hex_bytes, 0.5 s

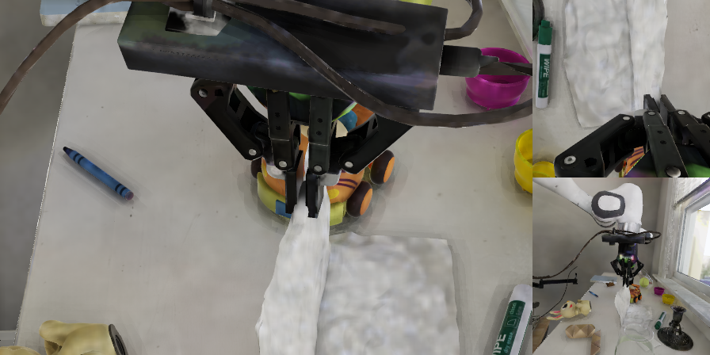R 24 361 376, 3 100 -2, -97 3 24, 9. Camera 470, 0 68 73, 100 0 0

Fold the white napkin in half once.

8008008047FB7FF818FFF
